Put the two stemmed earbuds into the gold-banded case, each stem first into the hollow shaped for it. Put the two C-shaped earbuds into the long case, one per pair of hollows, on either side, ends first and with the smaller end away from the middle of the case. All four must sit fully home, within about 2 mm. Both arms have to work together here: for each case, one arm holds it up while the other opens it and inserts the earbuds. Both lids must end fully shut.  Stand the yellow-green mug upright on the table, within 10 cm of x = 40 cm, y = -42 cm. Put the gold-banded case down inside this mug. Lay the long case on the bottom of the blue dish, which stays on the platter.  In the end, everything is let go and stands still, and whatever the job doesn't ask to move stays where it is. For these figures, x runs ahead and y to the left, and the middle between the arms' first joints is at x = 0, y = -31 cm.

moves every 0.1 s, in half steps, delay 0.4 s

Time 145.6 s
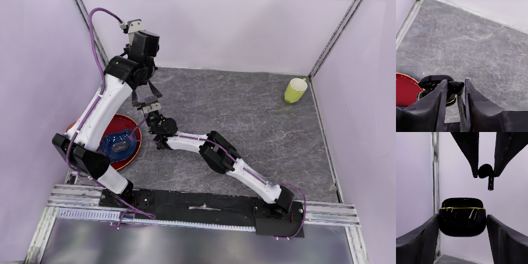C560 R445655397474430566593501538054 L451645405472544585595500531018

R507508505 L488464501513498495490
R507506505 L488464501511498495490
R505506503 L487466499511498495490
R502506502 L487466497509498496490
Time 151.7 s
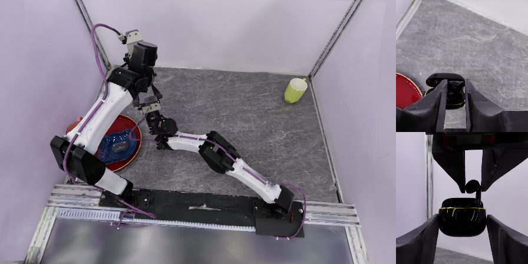C560 R446660400474433569594498534054 L447652406470542585593495535018

R500494498 L499502494
R500494498 L501504494502504500490
R499494496 L503502495
R499494496 L501502496
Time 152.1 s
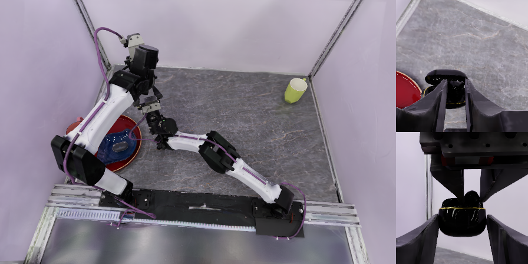C560 R446660400474433569594498534054 L447655405470543585593496535018

R500494498 L501502496
R500494498 L501502496
R500496498 L501502496
R500496498 L501504496
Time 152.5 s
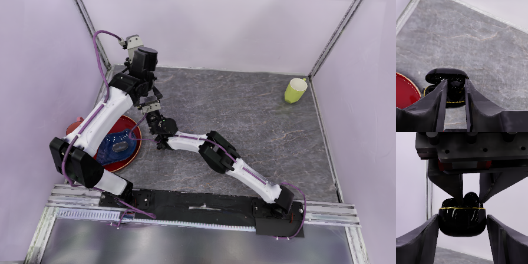C560 R446660400474433570594498534054 L447655405470542586593494535018

L499506496
L499506496
L497506497
L498504498
hold
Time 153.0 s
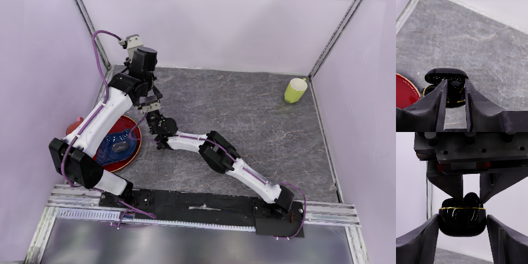C560 R446659400474433569594499534054 L447654405471541586594494534018

hold
hold
L498500498500500502514
L498500498500500502506
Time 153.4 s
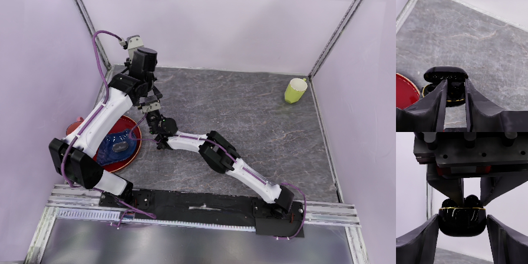C560 R446659400474433569594499534054 L448655405472542586594495533018

L498500498500500502505
R498504500 L498496500
R498504498 L498496500
R498504498 L498496500
R498504500 L500496500
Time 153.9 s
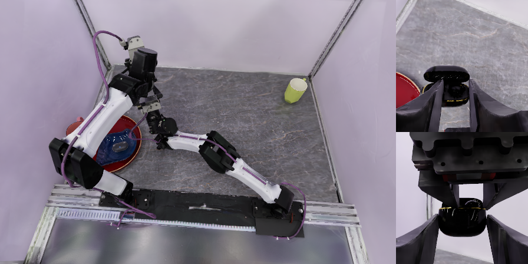C560 R446659400475432569594499534054 L447656405472542586594495533027

R498504500 L498488502
R498504500 L497482505
R498504500 L497466507
R498504498 L497452507
R501530514501488504490 L501452496500498498500
R504556530504476507490 L503468485496498501500
R515588558500464508490 L506486462487502507500
R528626590493462504490 L509490447481508514500
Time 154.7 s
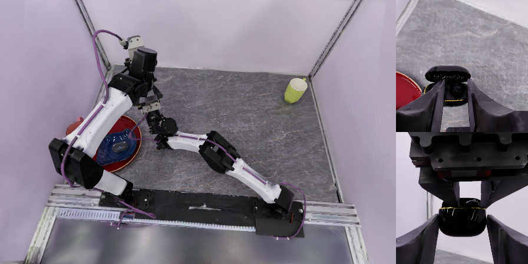C560 R446658400475432569594499534054 L447654404472542586594496533023

R551648620485470497490 L512494434472520523500
R566648631482480494490 L506496427466532530500
R580620624484490493490 L501524422454542533500
R591590615487498495490 L505550419444552533500
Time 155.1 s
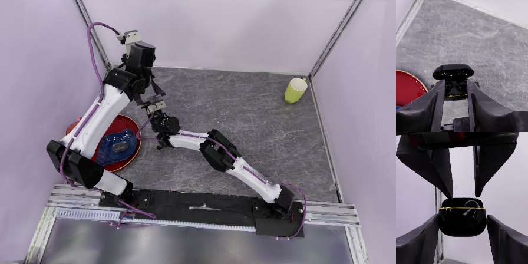C560 R448657402472427563590504544054 L447650401472544585595499532023

R602566609489508496490 L517586418432560527500
R611558607489516494490 L526614423425564523500
R618550601489528494490 L535642425420566520500
R621542596489534494490 L539660426418568516500
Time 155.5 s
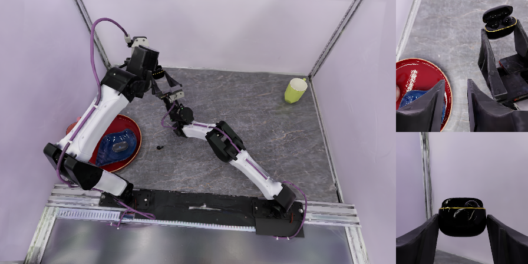C560 R461670421469429563587505549054 L448652392476555580597517518023

R621528584488542492490 L547668434419572512500
R622516578488548492490 L550672440420574507500
R621502568490554492490 L551672442425578504500
R622486559490558492490 L552670446430580499500
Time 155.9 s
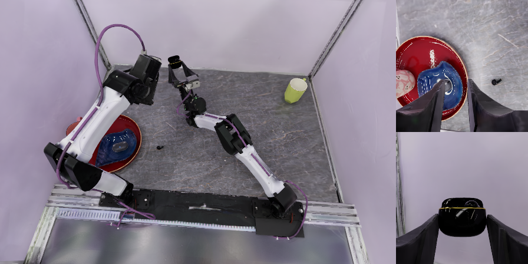C560 R476670434474428565590506543054 L449664382486574566595529487023

R617470548490560492490 L545658453441570494500
R613454539492560493490 L538646461451558492500
R604438528493556495490 L530614471468538493500
R598430519495552497490 L522586479480524492500
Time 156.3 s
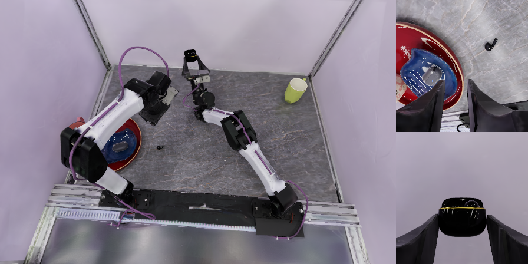C560 R495670446486430570597504523054 L454694371496595530578522442023

R583436514496542499490 L519554486488512492500
R570446511496534501490 L514538489490506494500
R552466511494524501490 L514526491493504495500
R537480510492518500490 L512520489493502495500
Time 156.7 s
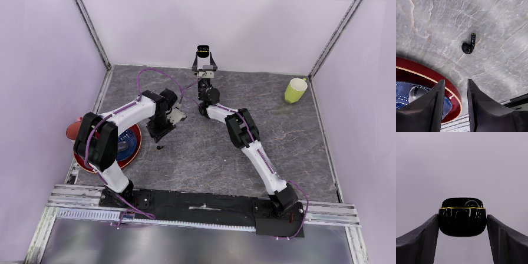C560 R506668450499431573600500502054 L455714364498600507562507422023

R527486510492514500490 L512514489491502496500
R523488511494512499490 L512512489491502496500
R523488509494510499490 L512510489491500496500
R521488510494508501490 L512510489491500496500
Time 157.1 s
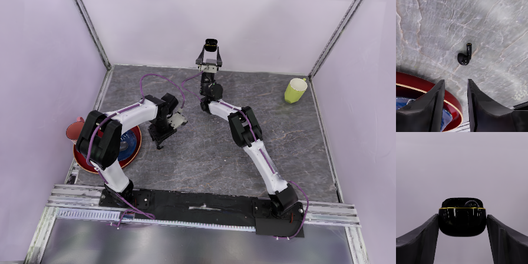C560 R515661451509430571599500487054 L456720363499600504558504419023

R520490508494508501490 L510508492493500495500
R516492507496506501490 L509504494
R509498504 L505500497
R501506504 L504498499
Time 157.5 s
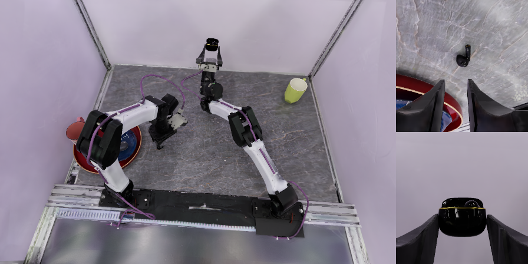C560 R515660451510431571599500485054 L456720363499600504558504418023

R496508501
R496506501
R496506499
R496506499
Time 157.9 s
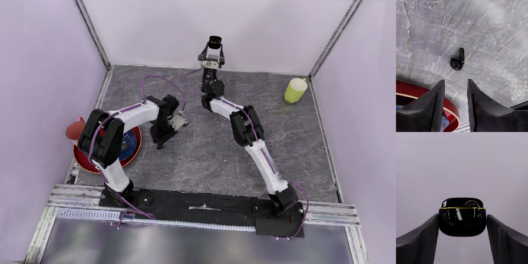C560 R518658452514432572598500481054 L457722362501600501557500418023

R496506499
R496504499
R496504499
R496504499
R496504499
R496504499
R496504499
R498504498
R498504498
R498504498
R498504498
R498504498 L498514498500498502512
R498504498 L497526497500498502512
R498504500 L497532495500498502509
R498504500 L496536493
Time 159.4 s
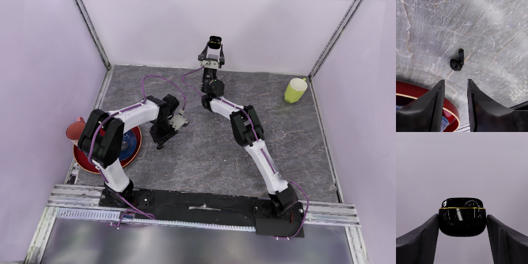C560 R518658452514433573598500481054 L458721362501600501557500418023

R498504500 L494536491
R496506501 L494534493
R498506500 L492528493
R498506502 L492528493
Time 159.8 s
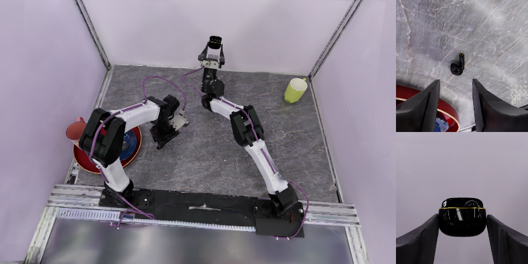C560 R518658452514432572598500481054 L458723363502600501558500418035

R498506502 L492528493
R498506502 L492524492
R498506502 L492522490
R498506502 L492520490
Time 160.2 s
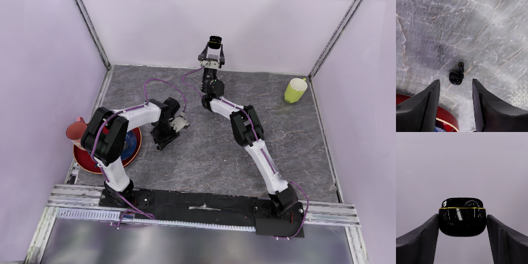C560 R518658452514432572598500481054 L458727363502600501558500418035

R498506502 L492518490
R498506502 L490516490
R498506502 L489514488
R498506502 L489512488
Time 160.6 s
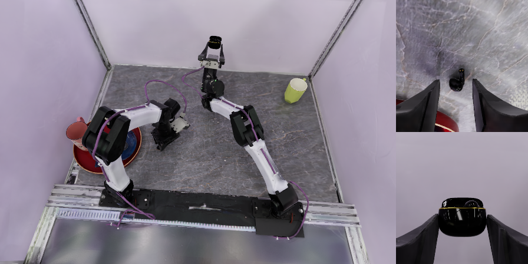C560 R518658452514432572598500481054 L459728363502600502558500418035

R498506502 L489512488
R498504502 L489512488
R500504502 L492510490
R498504502 L495506495
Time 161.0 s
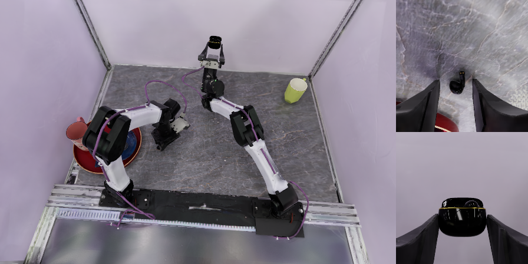C560 R518658452514432572598500481054 L459729363502600502558500418035

L495504495
L497504495
L497504495
R502496500 L497504495
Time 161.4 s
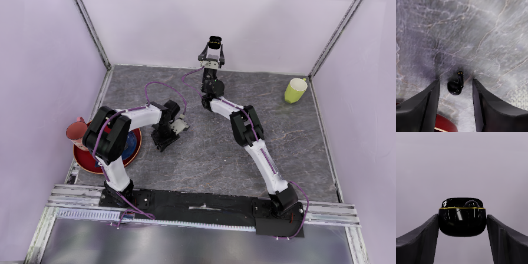C560 R518658452514432572598500481054 L458730362501600501558500418035

R502494500 L497504495
R502494500 L497504495
R500494498 L497504495498500500465
R500496498 L497504495498500500465
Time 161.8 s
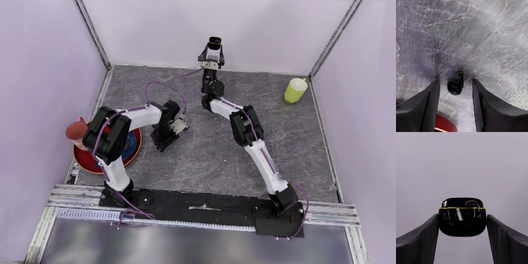C560 R518659452513433573598499481054 L458730362501600501558500419035

R500496498 L496504499500500502478
R502496500 L494498501502500502483
R502496500 L494498501502500502483
R502496500 L496498501500500502483
R500496498 L494490501500506502490
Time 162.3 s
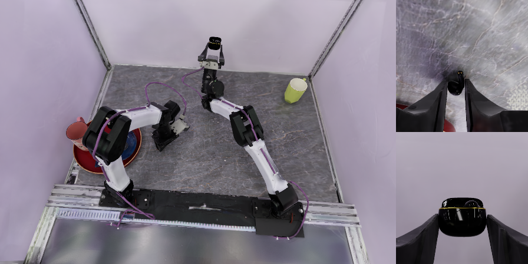C560 R518659452513433573598499481054 L458730361502600500558499419018

R500496498 L494480501500510502490
L493476504500540502490
R502496500 L493470508502570500490
R502496500 L498468509504596499490
L502468508505608497490
R500496498 L503474503506610499490
R500496500 L502482502504608501490
R500496500 L504490499502590502490
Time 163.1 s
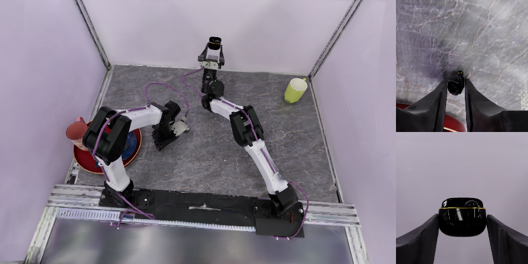C560 R518659452513433573598499481054 L457730362500600500545500411018

L506494501504574499490
L505498503502550500490
L503500503502532498490
R500496500 L506498507503518497490
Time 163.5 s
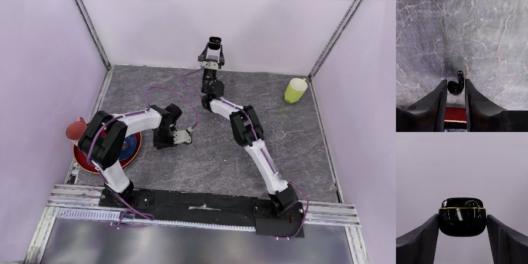C560 R518659452513433573598499481054 L458728362501600502499502400018

L503500503502512498490
R502496498 L503496503502508498490
R502496498 L503494503502508498490
R502496498 L503494503502506498490
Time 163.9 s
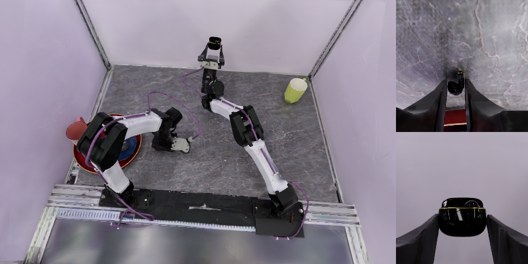C560 R518659452513433573598499481054 L457730360500600500477500403018

R502496498 L503494503502506498490
R502496498 L505494503502506498490
R502496498 L505494503502506498490
R502496498 L503494503
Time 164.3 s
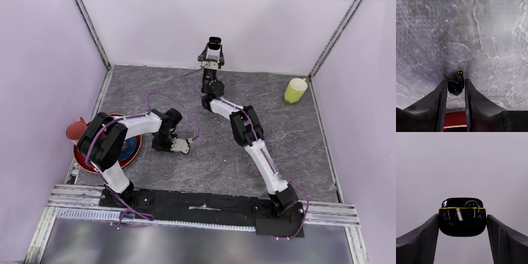C560 R518660452513433573598499481054 L457730360500600500475500403018

R502496498 L503494503
R502496498 L503494503
R502496498 L502494502
L502496502
L502496500
hold
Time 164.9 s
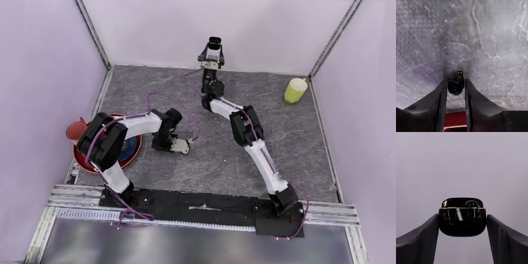C560 R518660452513433573598499481054 L457730361500600500473500404018

R502496498
R502496498
R502494498
R502494498
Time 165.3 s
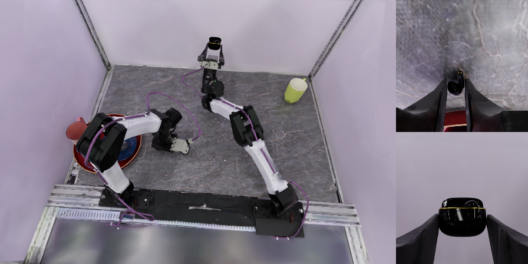C560 R518660452513433573598499481054 L457730361500600501472501404018

R500496500
R500498500
hold
hold
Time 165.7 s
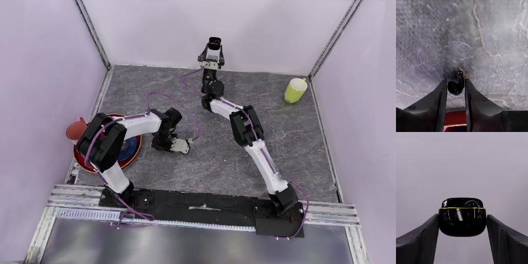C560 R518660452513433573598499481054 L457730361501600501472501404018

hold
hold
hold
L502498502500500500519
L500498502500500500519
L500498502500500500517
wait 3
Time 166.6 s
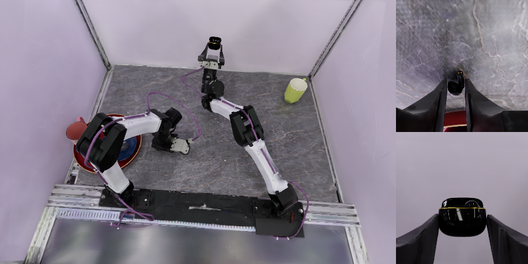C560 R518659452513433573598499481054 L457730361501600501472501404026

hold
R500504502 L500488498
R500506502 L500474498
R500504502 L498456498
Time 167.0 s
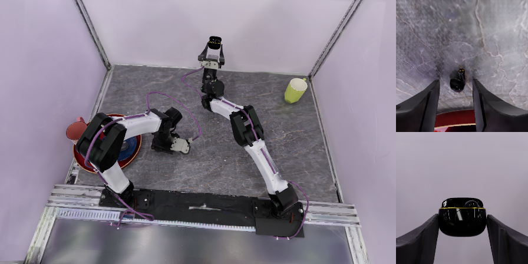C560 R518659452514432572598500481054 L458729361501600501472502404035

R498504500 L497446495
R498504500 L492460490498478500500
R498504500 L486480485498458498500
R500504502 L486496481495428497500
R500504502 L487502480497408495500
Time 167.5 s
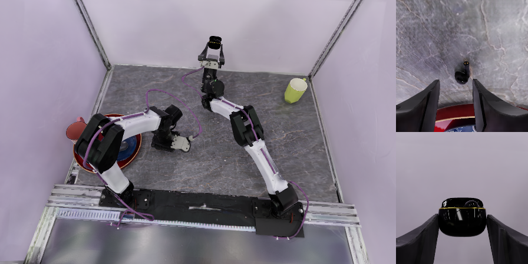C560 R518658452514432572598500481054 L458726362502600502472503404035

R500504502 L486500485498394492500
R498504500 L490498490502388491500
R498504500 L492496493502386491500
R500504500 L495496495504384491500
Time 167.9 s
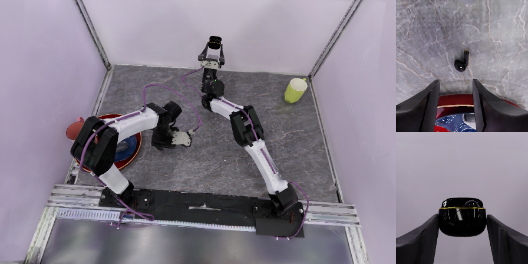C560 R518658452514432572598500481054 L459721362504600504484505401035

R500504502 L496496499504384491500
R500504502 L497496503504382491500
R498504500 L497498507504382491500
R498504500 L496498509504382491500
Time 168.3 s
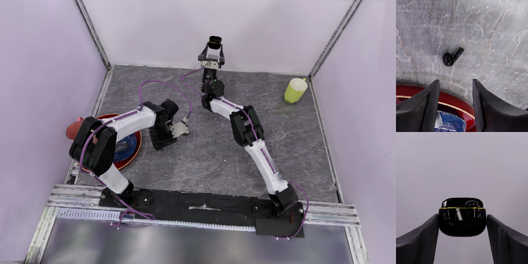C560 R518658452514432572598500481054 L457720359504600505538503408035

R500504500 L496500511503382493500
R500504502 L496500511503382493500
R500504502 L496502511501382494500
R500504500 L494504511501382496500
